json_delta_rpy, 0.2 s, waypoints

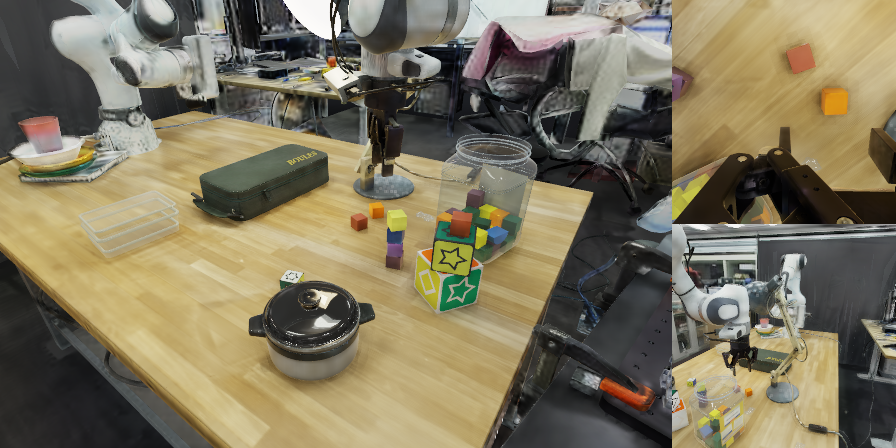R 607 -22 125, 2 0 -100, 87 -50 2, 60. Camera 116 518 405, 66 -56 -49, -66 -75 -3

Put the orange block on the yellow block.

{"arm": {"position": {"x": 18.3, "y": -9.4, "z": -24.6}, "rotation": {"roll": -0.1, "pitch": 1.4, "yaw": -1.3}, "grip": 0.69}}
